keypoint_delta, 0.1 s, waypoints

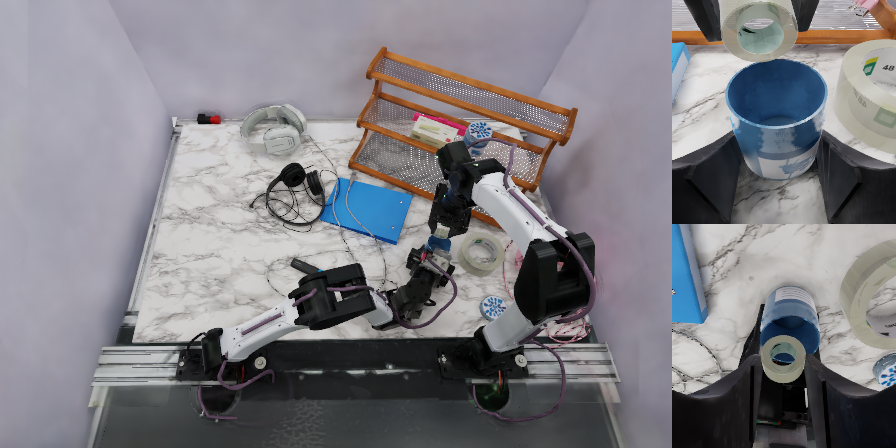R 268 845 467, 5 97 22, 96 1 -30, 34. L 267 934 444, 47 -2 88, 88 -2 -47, 61. Camera 956, 0 87 49, 100 -1 0

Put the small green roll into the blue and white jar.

R499500497535502486470501506 L499501499464501520536500482
